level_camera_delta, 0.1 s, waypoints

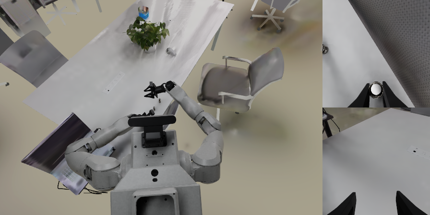R -144 1138 756, -94 33 -7, -9 -2 100, 47. L -98 1307 604, 59 74 33, 49 0 -87, 15. Camera 1362, -1 88 48, 100 2 0

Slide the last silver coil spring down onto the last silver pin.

R500500500501500501501 L501508502500500500493
